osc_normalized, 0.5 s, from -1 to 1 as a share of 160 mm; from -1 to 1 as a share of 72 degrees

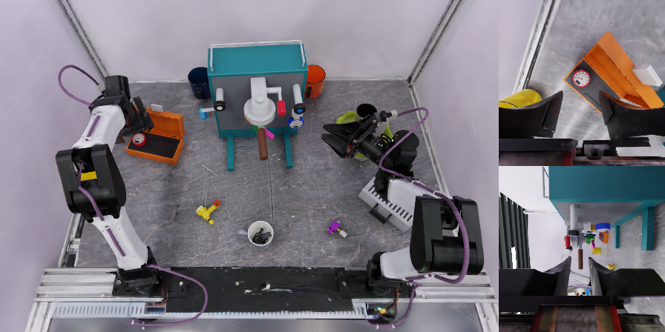R 350 -177 228, 70 72 0, 0 1 -100, 37. L 437 399 103, 45 27 -85, 51 -86 0, 74. Camera -162 11 952, 49 3 -87, 1 -100 -2

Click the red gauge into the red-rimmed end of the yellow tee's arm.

[0.000, 0.000, 0.000, 0.000, 0.000, 0.000, 0.11, 0.001, 0.002, -0.001, 0.002, -0.002, 0.000, -0.76]
